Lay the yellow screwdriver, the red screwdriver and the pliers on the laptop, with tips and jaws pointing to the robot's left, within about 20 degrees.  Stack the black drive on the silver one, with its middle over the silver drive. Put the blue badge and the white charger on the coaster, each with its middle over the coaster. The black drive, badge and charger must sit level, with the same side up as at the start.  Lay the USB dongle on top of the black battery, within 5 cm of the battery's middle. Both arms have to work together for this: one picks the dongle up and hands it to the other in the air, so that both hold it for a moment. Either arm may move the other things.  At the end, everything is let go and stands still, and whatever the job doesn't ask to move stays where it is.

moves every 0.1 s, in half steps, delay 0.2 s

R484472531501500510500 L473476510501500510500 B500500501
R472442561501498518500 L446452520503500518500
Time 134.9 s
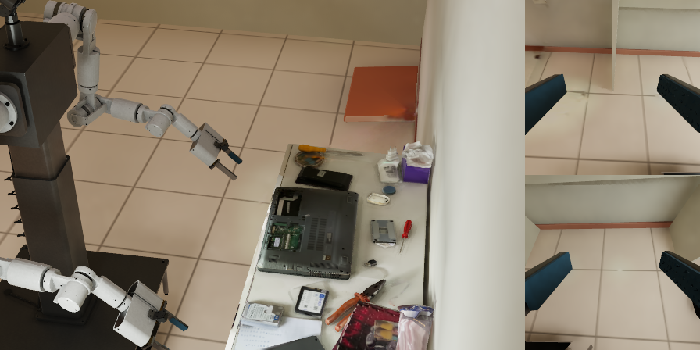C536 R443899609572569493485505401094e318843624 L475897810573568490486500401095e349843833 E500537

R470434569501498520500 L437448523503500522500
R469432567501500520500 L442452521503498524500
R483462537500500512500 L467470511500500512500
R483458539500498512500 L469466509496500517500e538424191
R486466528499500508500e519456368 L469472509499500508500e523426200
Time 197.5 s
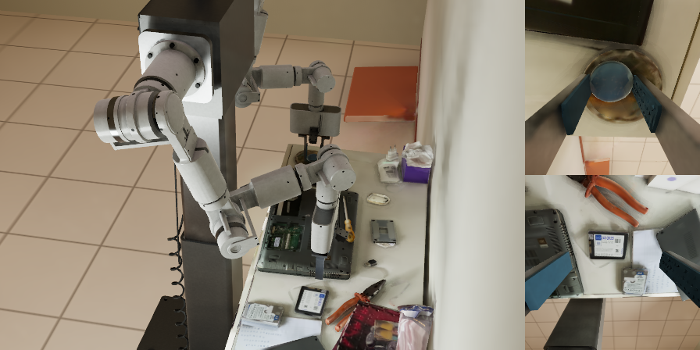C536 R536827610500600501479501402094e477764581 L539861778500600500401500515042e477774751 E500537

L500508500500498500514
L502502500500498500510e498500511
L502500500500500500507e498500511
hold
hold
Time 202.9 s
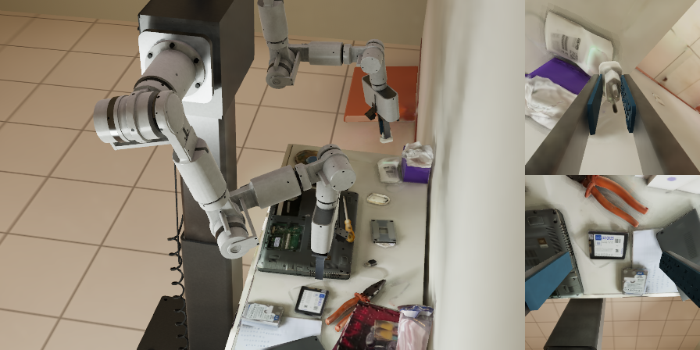C536 R536827610500600501479501402094e477764581 L597838778520598507460502591018e508768772 E500537

L426538488500490502490e433532456
L352562496503478505490e372546420
L287564519510468510490e329538397
L250546544516462517490e321514391
L258522555519464520490e347490405
L333506542514476515490e402484438
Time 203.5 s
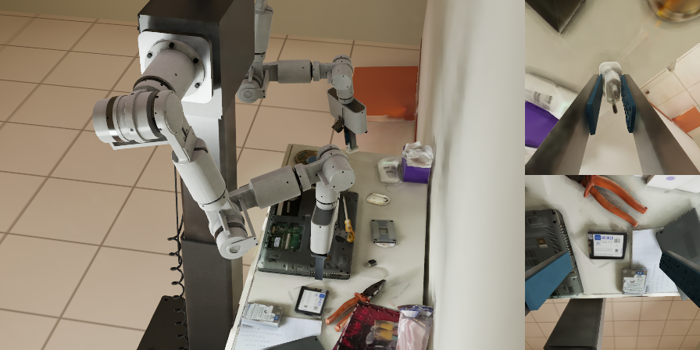C536 R535827609500600501478501402094e477764581 L555850781511598517440493580018e485774757 E500537

L432500517506490507490e462490476
L488500503
hold
hold
hold
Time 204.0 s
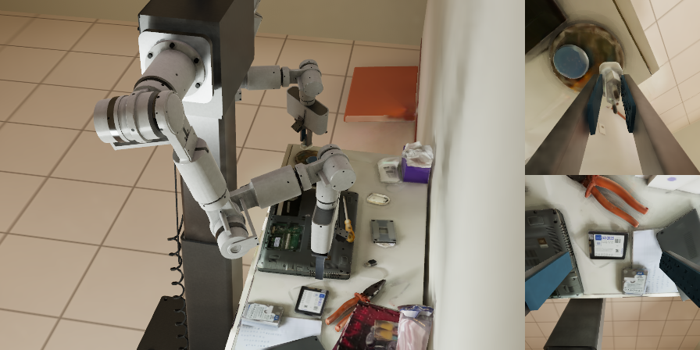C536 R536827610500600501479501402094e477764581 L533851787502597524433483572018e467773747 E500537

L500510500
L500522500
L500526500500502498490
L502518502e490498527
L500514500e494500530
L498514500
L498508500500500500523
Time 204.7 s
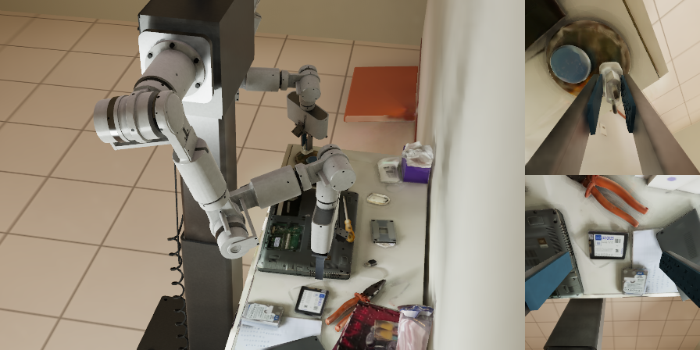C536 R536827610500600501479501402094e477764581 L534856787503597525433484572018e466773749 E500537

L500502500500500500523
L500500500500500502516
hold
hold
hold
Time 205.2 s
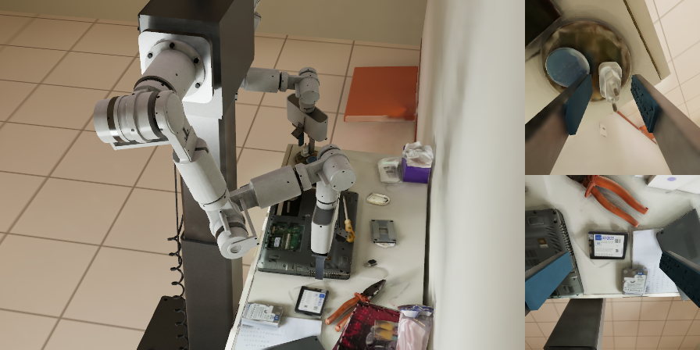C536 R536827610500600501479501402094e477764581 L533858787503597525433483572040e466773751 E500537

hold
L500468500
L500434500
L517444513500500500520e513502522
L534464523500500500520e533506536
L539468528500500500511
L541470528
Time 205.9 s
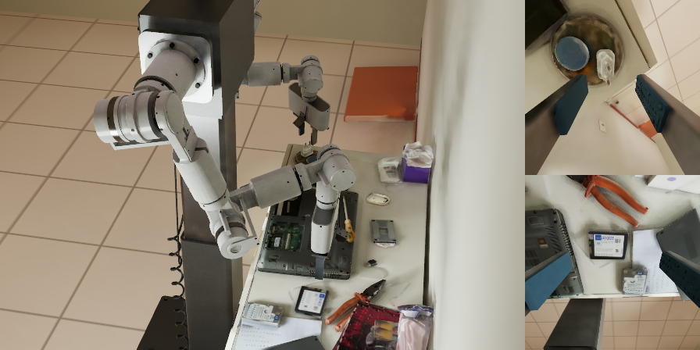C536 R536827610500600501479501402094e477764581 L537847789502597525433483572059e469773753 E500537

L524482517
L507494505
hold
hold
hold
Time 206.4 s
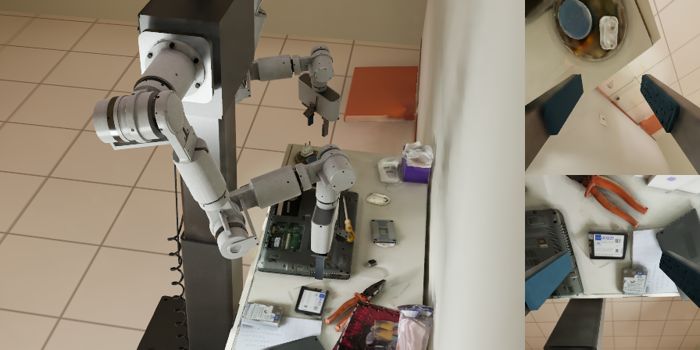C536 R536827610500600501479501402094e477764580 L543842793503597525433484572060e475774757 E500537

R502504502502496498500e499502496
R515514503501484496500e500502490
R530526504502468491500e504502481
R538536506501456485500e502504471
R542546505500448484500e502506465
R544550505500442482500e503504460
R544552503500442480500e503504456
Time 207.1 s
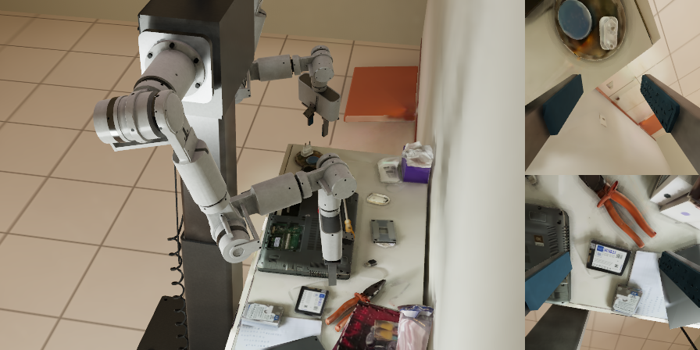C536 R543836611509599504513503401094e478765574 L543842793503597525433484572060e475774757 E500537

R538554498498442480500e505502458
R535550492496446482500e505500460
R530544489497454484500e506498464
R524536488497464486500e503498469
R518526488495474489500e501498477
